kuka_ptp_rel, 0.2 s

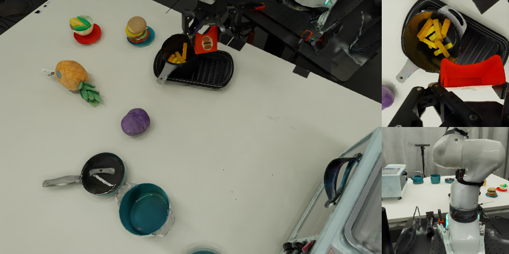R joints -21 7 17 -142 -8 155 -61, 501 -36 141, 10 -4 -99, -89 44 -11, 71. Camera 890 335 665, -30 -34 -89, -74 68 -1

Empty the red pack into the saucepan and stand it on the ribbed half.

PTP_REL {A1 3.46, A2 0.67, A3 -1.67, A4 0.07, A5 -12.48, A6 -2.04, A7 7.25}
GRIP(30.6)
